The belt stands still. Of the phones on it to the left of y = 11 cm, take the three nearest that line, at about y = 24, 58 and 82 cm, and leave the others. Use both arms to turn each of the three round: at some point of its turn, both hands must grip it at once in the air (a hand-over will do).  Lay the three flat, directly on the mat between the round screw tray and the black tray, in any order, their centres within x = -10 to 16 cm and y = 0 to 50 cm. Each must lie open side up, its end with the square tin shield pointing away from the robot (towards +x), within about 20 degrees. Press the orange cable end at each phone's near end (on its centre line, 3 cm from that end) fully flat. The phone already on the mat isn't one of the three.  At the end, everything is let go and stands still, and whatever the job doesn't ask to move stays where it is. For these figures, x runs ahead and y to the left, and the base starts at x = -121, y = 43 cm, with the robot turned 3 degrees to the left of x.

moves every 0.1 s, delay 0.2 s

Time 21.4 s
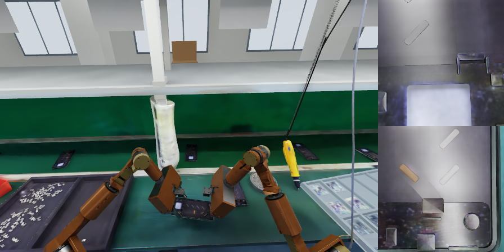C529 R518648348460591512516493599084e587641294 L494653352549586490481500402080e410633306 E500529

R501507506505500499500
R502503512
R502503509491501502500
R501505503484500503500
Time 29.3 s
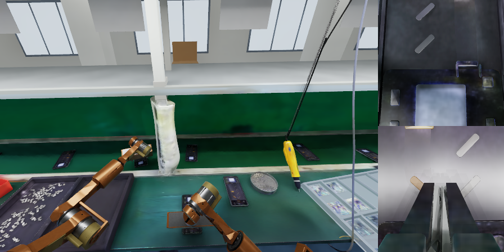C528 R502665344499590543600500503000e570642283 L424662440481582554595501532084e411617321 E500529

R500502499
R500502499
R500502499
hold
R501502499
R501502499
R500502499 L496507499501500496500
R500502499 L491513499503500491500
R500502499 L493516499503500490500
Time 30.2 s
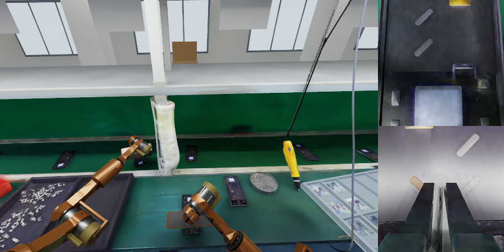C528 R502665344499590543600500503000e570642283 L424661440482582555595499531084e410618321 E500529

R501502499 L497516499502500492500
R501502499 L507509501501500496500
L513505503
L509505503498500507500
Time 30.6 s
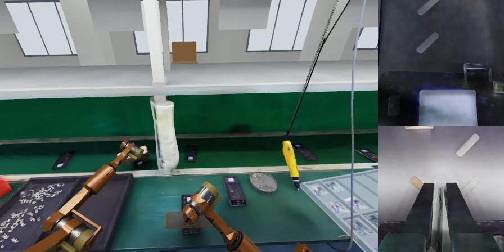C528 R502665344499590544600500503000e570642283 L422666441492581558594487531084e407622318 E500529

L505506501496500512500
L503505500496500509500
R500502499 L501504500498500505500
L500503500499500502486
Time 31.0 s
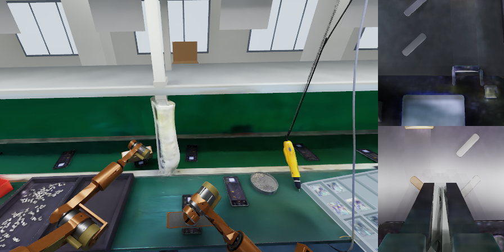C528 R502665344499590544600499503000e570642283 L425667442484581556595498531084e411618321 E500529

R500502499 L500503499500500501486
R500502499 L500502499500500500491
L500502499499500500492
L500502500500500500492
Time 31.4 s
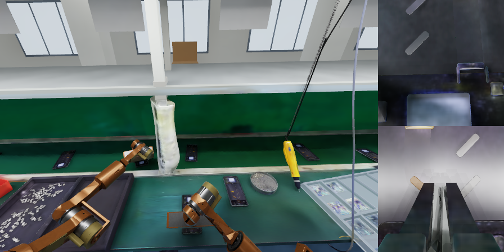C528 R502665344499590544600500503000e570642283 L425667442481581555595501532080e412617322 E500529

hold
R500502499 L500502499
R500502499
R500502499
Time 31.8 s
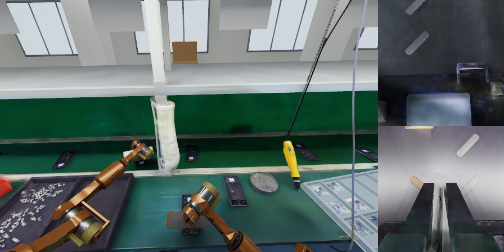C528 R502665344499590544600500503000e570642284 L425667442481581555595500532080e412617322 E500529

R500502499
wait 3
L500502500
hold
R500493499 L500492500
R501484499 L500483500
R504476500500494500540 L500466499
R506469502500488500540 L501451499
R509476503499483500540 L502462475500512500490
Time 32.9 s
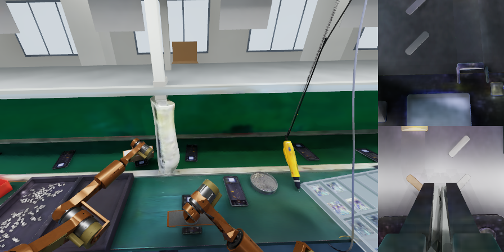C529 R503661343499590543600499505008e570641285 L426664440481582554595501532080e412618321 E500529

R512484504500480500540 L502480450500524500490
R514490504500480500532 L500500435499527500490
R513492503499479500511 L500503433500528500490
R513493503499479500500e520503506 L500503432500528500490
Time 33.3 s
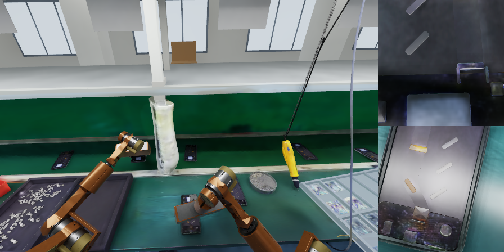C529 R506651344487590541595499531078e576640292 L428649427495582557600501508080e404626315 E500529

R513493503500480500500e518503504 L499503432499528499490
R512493502500480500500 L503503434499529499490
R513492503499479500500 L506503436500529500490
R513492503499479500500 L518503442500529500490
